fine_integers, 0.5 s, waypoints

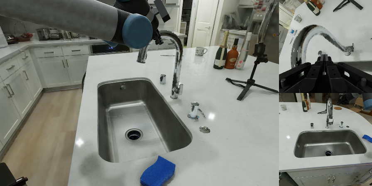R 830 -166 359, 78 0 -62, -46 -67 -58, 1. Camera 201 -511 487, 70 52 -49, 59 -81 -2
83017,-16552,35929,-23329,10332,-11222,125

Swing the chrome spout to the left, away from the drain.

84180,-13742,37306,-23318,10306,-11272,0
